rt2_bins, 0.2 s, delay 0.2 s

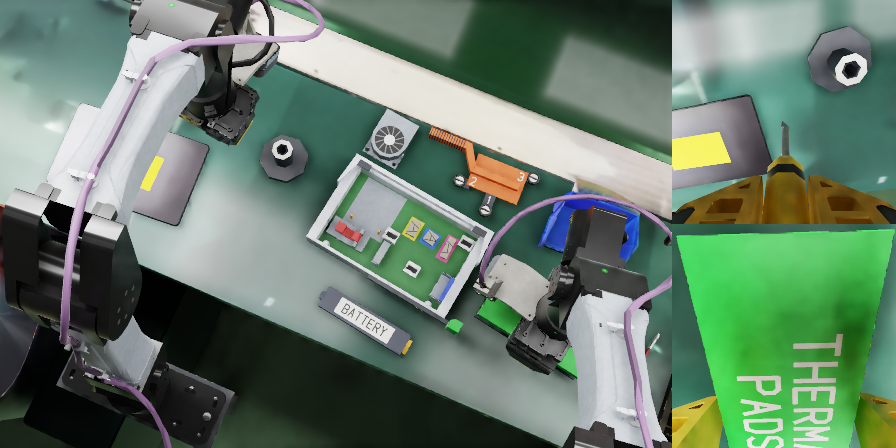R 268 -197 36, -1 0 -100, 98 -18 -1, 62. L 323 256 145, 0 -1 -100, -14 -99 0, 19. Camera 57 -7 1064, 22 9 -97, 39 -92 0

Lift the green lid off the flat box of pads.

0 109 130 135 128 127 139 104 128 128 128 128 128 128 241
